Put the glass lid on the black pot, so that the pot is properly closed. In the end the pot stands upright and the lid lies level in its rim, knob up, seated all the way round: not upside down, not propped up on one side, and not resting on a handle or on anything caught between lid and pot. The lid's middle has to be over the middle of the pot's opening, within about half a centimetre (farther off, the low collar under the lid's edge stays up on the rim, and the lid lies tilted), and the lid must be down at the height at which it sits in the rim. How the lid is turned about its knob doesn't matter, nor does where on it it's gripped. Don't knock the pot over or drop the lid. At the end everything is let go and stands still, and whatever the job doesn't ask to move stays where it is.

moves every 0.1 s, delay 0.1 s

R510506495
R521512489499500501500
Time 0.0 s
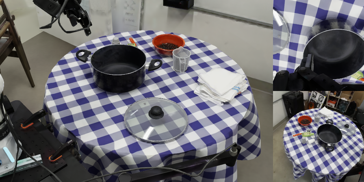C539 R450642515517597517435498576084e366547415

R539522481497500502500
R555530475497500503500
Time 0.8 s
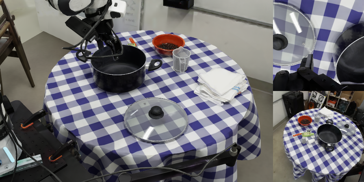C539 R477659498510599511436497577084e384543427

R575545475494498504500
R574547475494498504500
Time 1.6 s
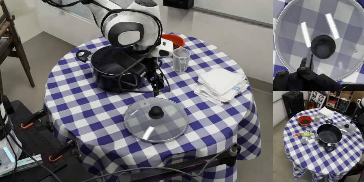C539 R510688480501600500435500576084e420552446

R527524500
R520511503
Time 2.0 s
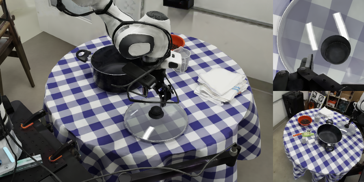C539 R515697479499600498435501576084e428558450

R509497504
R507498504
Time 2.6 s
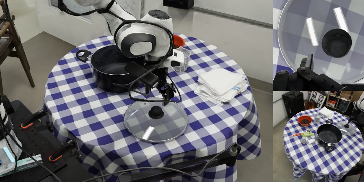C539 R518695480500600500435500576084e429558450

hold
hold
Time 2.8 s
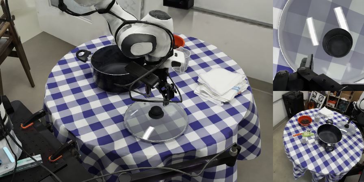C539 R518696480500600500435500576084e429558450

hold
hold
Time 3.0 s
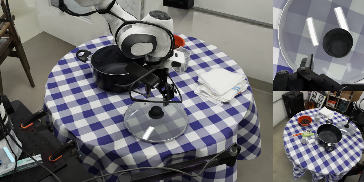C539 R518696480500600500435500576084e430559450

hold
R498513500
R498527500
R498538501
R497544501
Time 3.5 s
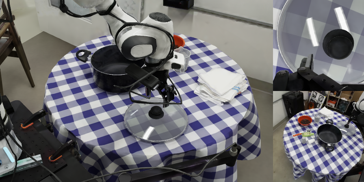C539 R518699480500600500435500576084e431560451

R498535501
R500524501
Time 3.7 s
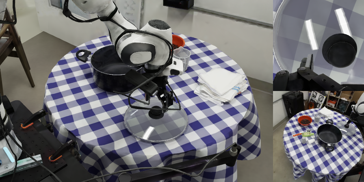C539 R517705480500600500435500576084e434563452

R502511502
R502503502
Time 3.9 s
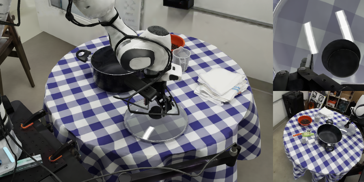C539 R517710479499600499435500576084e436565454

R502499502
R501499502
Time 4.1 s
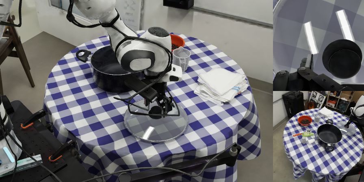C539 R517710480499600500435500576084e436565454

R500499502500500500491
R500500502500500500491
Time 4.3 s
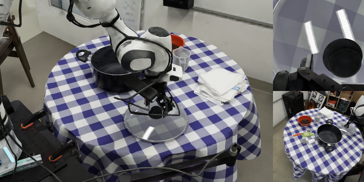C539 R517710480500600500435500576083e436565454

R500500502500500500489
R500501501500500500495
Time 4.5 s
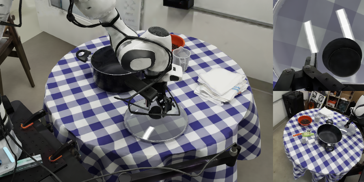C539 R517710480500600500435500576075e436565454

R500501500500501500490
R500501499500501500495
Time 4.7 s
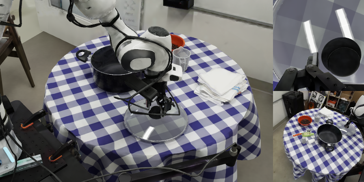C539 R517710480500600500435500576070e436565454

R500502499500501500460
R500502500500501500460
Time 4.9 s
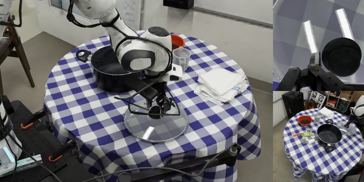C539 R517710480500600500435500576063e436565454

R500502501500500500460
R500501501500500500460
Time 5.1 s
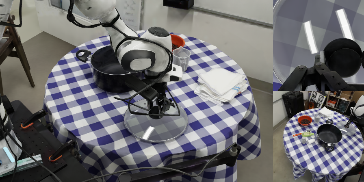C539 R517710480499600500435500576049e437565454

R500501501500500500460
R500501501500500500460
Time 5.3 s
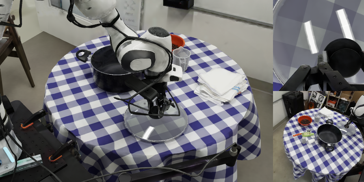C539 R517710480500600500435500576045e437565454

R496495499500500500460
R493489498
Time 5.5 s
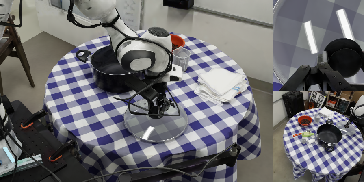C539 R517710480500600500435500576045e436565454

R489474497
R486459495
R485434496
R485412496
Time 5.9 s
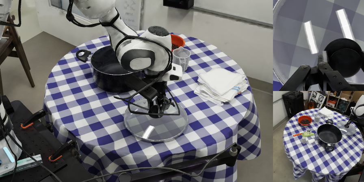C539 R517708480500600500435500576045e435564453

R482397502
R479392507
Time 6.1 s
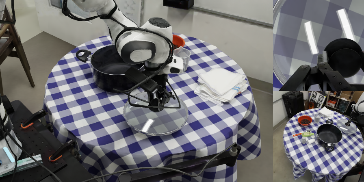C539 R517699481499600501435498576045e431560451

R469403522
R462417535
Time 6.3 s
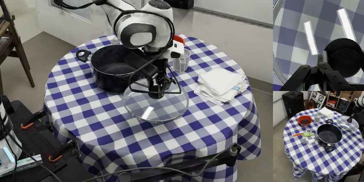C539 R516684484499600502435498576045e424554447

R456440549
R453459558497500499490
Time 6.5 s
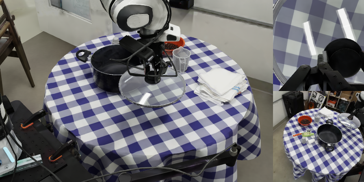C539 R512673491499600503435498576045e417551446

R453475562497500499490
R455484563496500499490
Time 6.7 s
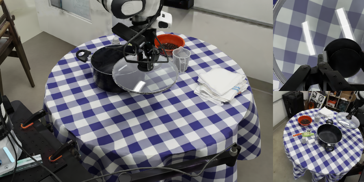C539 R505668502499600503435497576045e413549446

R458487563496500499490
R462488563496500499490
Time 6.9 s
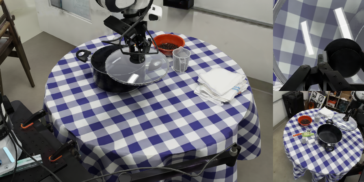C539 R498668513499600503435497576045e411549448

R466491564496500499490
R469495566496500499490
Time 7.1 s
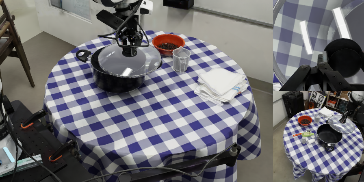C539 R490668524499600503435497576045e411550451

R474503559496500499490
R479510553496501498490
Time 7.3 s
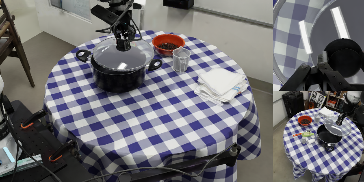C539 R484668535498600503435497576045e411551454

R487513538496501498490
R495514527497500498490
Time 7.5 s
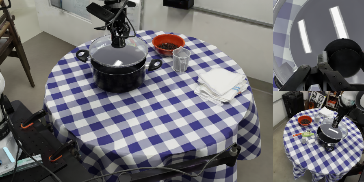C539 R479671544498600502435497576045e412553459

R503506514498500497490
R508498505498500496490
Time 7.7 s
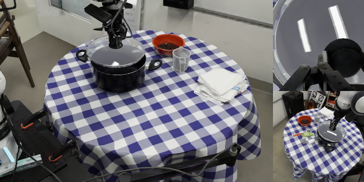C539 R477675548497600501435497576045e414555462

R510491500498500496490
R509487499498500496490
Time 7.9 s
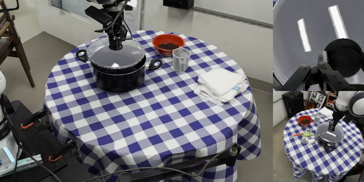C539 R477677549496600501435497576045e415556463

R508486499498500496490
R507486498498500496490
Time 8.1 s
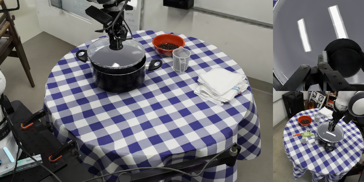C539 R478677549497600501436497576045e415556464

R505488497498500497490
R501491496
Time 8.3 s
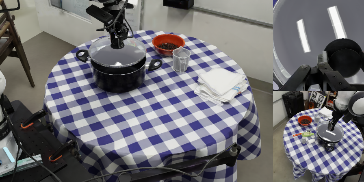C539 R479676550499600501436499576045e415556464

R499493495
R497495495
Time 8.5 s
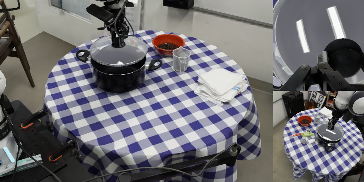C539 R480675550500600500436500576045e415556464

R497497496
R498499497
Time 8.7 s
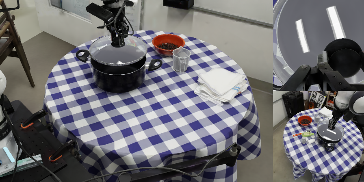C539 R479674549500600500436500576045e414556463

R499501498
R499502498
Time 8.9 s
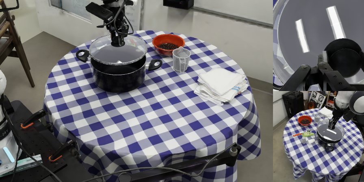C539 R479673549500600499436501576045e414556463

R499502498
R499502499
R499502499
